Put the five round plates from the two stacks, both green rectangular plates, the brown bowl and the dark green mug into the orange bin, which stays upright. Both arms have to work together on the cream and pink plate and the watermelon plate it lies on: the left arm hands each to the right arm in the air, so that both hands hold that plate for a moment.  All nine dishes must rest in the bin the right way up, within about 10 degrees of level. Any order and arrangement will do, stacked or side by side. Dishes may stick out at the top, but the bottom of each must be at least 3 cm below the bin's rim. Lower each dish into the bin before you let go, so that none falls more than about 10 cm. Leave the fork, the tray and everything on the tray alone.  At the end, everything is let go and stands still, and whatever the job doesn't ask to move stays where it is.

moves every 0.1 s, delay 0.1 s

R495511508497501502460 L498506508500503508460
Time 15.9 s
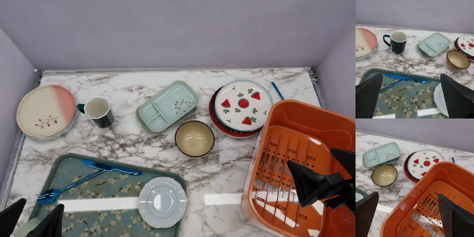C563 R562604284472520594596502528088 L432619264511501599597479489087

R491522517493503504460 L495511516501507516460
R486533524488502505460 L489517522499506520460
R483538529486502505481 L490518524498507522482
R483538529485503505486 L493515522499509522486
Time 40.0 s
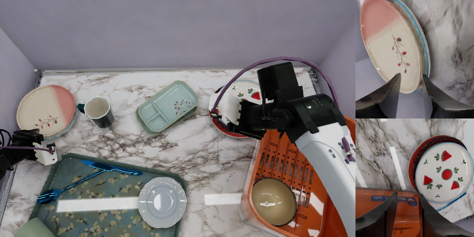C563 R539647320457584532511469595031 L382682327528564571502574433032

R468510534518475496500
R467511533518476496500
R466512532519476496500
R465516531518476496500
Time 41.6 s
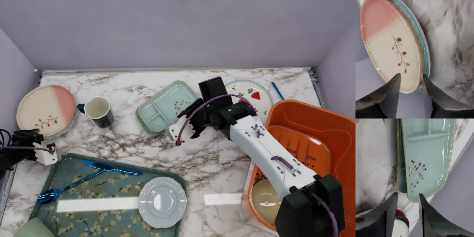C563 R507673341443577529449440561031 L382682327528564571502574433032

R493506510504497500500
R494503509503498500500
R495502508
R495502508
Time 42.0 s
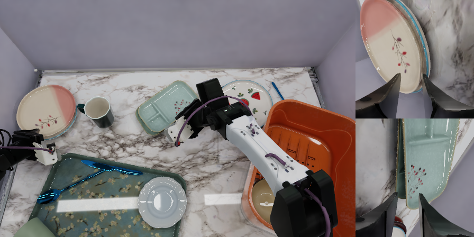C563 R506675342443577529448439560031 L382682327528564571502574433032

R496504507
R496505507
R496504507
R497502506
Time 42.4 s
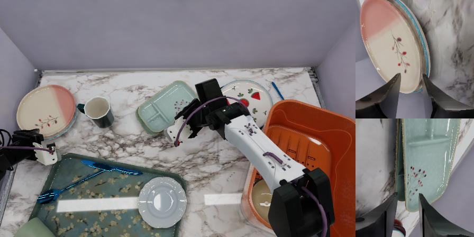C563 R505677343443577529447439559031 L382682327528564571502574433032

R497499505
R497497505
R497497505
R497497505
R498498504
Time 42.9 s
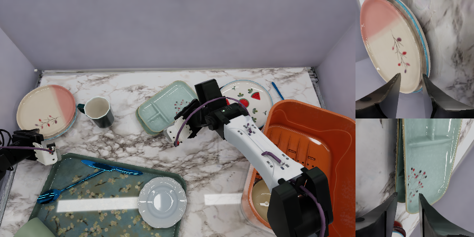C563 R505677343443577529447439559031 L382682327528564571502574433032

R499499503
hold
hold
hold
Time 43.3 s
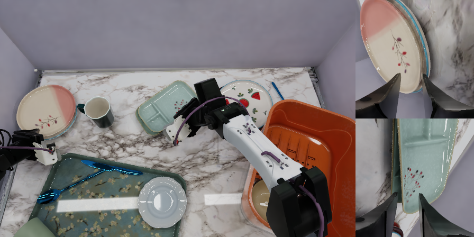C563 R504677344442576530448438558031 L382682327528564571502574433032

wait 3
R497501502501501501500
R495502503502500502500
R494502503502500503500
R495506500
R496510496
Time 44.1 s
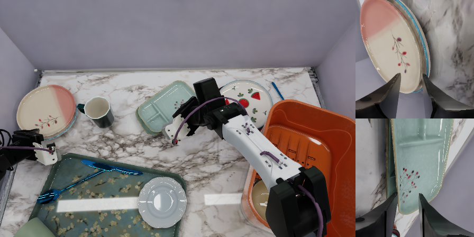C563 R503676346441574532448435556031 L382682327528564571502574433032

R497514493
R498516491496500500500
R499513492496500500500
R500510494496501501500
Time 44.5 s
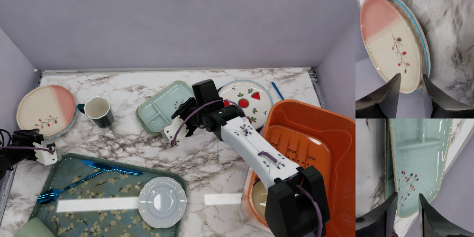C563 R502677345441574532448434555031 L382682327528564571502574433032

R501509494496501501500
R502509495497501501500
R502510494496501500500
R502509495497501500500
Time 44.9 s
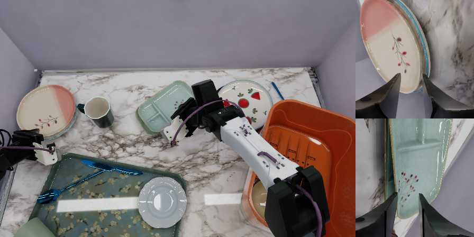C563 R501678345440574532448434555031 L382682327528564571502574433032

R501505496
R501504497
hold
R500498500
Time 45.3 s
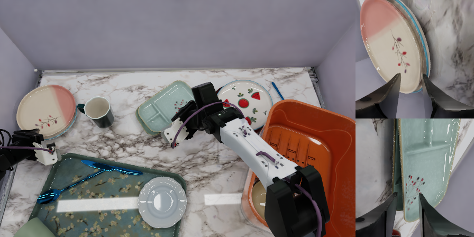C563 R502680344441575530449436557031 L382682327528564571502574433032

R500497501
R500497501
R500497501
R500497500
R500497500
R500498500
R500498500
R500498500
R500498500
R500498500
R500498500
R500498500
R500497501
R500497501
R500497501
R499497500
R497497500500499501500
R497499501
R497500502
R497501503
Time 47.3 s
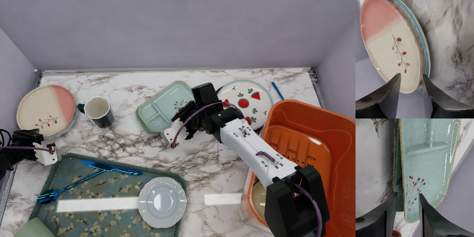C563 R502680344440574530449436557031 L382682327528564571502574433032

R496502504
R496503505
R495505506
R495506507
R494510507
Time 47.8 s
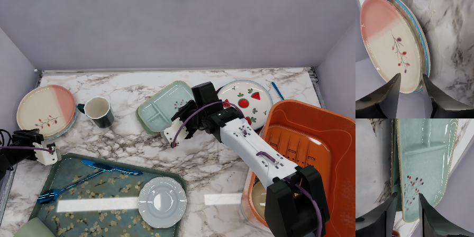C563 R501679344440574531449435557031 L382682327528564571502574433032

R494512507
R494514506
R494513506
R494512507
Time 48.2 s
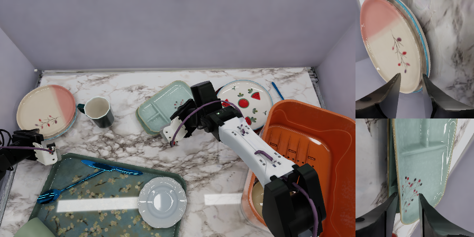C563 R500680346440574531449435556031 L382682327528564571502574433032

R495511506
R496509504
R496508502
R497507502
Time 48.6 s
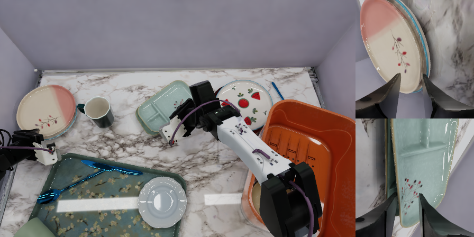C563 R500681347440574531449435556031 L382682327528564571502574433032

R497507502
R497507502
R497507501
R498505500
R499503499
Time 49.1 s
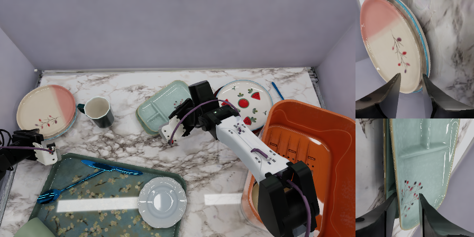C563 R499683347440574530449435556031 L382682327528564571502574433032

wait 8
R501501500 L500503502499500499500
L500506504499500498500
R501503500499500500494 L500505504
R502504500499500499494 L500505503
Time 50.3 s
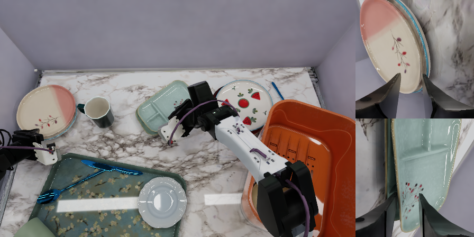C563 R499683347440574530449435557030 L382683327528565571502574432032

R502505500500500499485 L500502503
R503505499500500500489 L500500503
R504505499500500500484 L501500503
R504505499501500500491 L501501502
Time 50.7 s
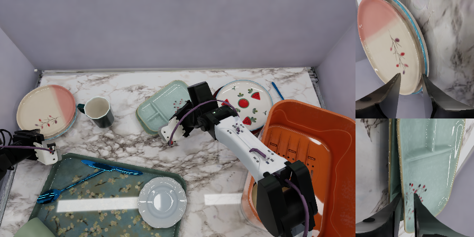C563 R499684346440575529448437558013 L382683327528565571502573432032

R504504499501500500488 L501501502
R503502500
R504501500
R505503499
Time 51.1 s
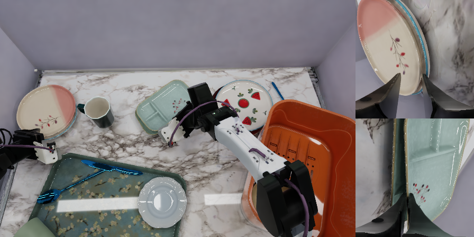C563 R499685346440574528449436557004 L382684328528565571503573432032

R506497496499501499497
R508492493
R510480490498501498497
R511469487497501498497
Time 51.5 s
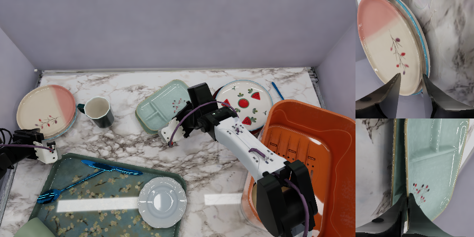C563 R499685346439574529449436557004 L382684328528565571503573432032

R511468486497501498497
R511462487
R510459491
R508455494
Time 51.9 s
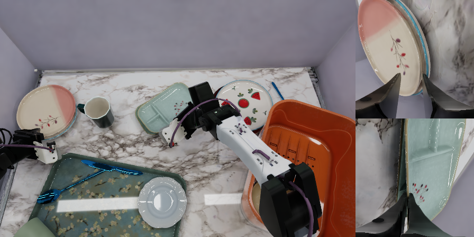C563 R501682342442577524447441561004 L382684328529564571503573432032

R506453497504501501498
R504451501507500502498
R503449505509500503498
R501448508510500503498
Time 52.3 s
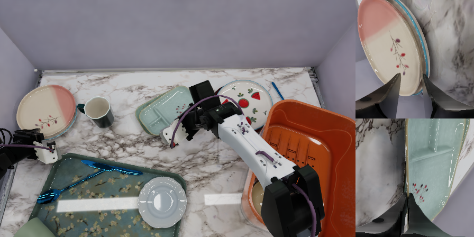C563 R502681339443580521446445564004 L382684328529564571503573432032

R500446510511500504498
R499444512512500504498
R499442514514500505498
R498443515515500505498
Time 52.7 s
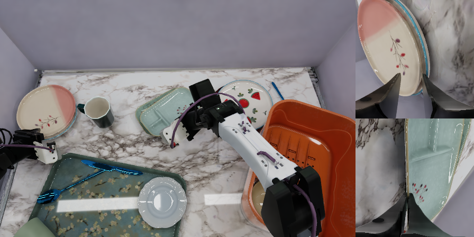C563 R502679338444581519446447565004 L382684328529564571503573432032

R498445515515500506498
R498446515515500505498
R498446515515500505498
R498446515515500506498
R498446515515500506498
R498448515514500505498
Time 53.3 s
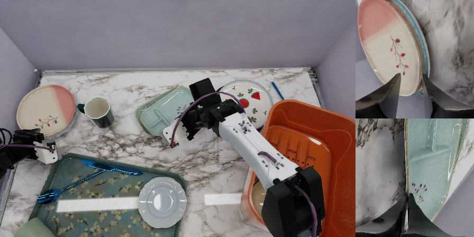C563 R502677339443580520446446564004 L382684328529564571503573432032

R496456513513500505498
R496470511510500503498
R498487507505500502498
R500502503
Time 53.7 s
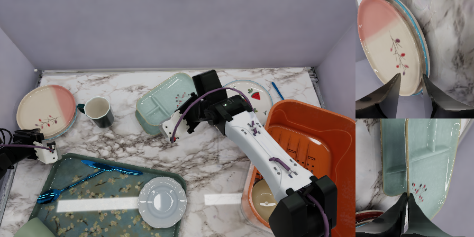C563 R501663342439574530449435557004 L382684328529564571503573432032

R501510500
R501511499
R501510499
R501510499
R501510499
R501510499
R501509499
R501509499
R501509499
R501509499
R501507499
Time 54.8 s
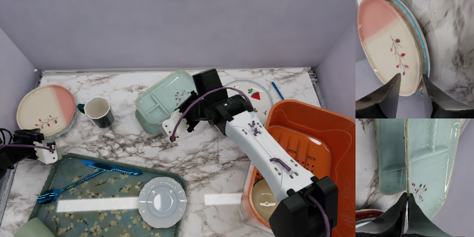C563 R501664342440574529449436557004 L382684328529564571503573432032

R501504499
hold
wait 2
R508490492501499500498
R516479485502498500498 L501500500
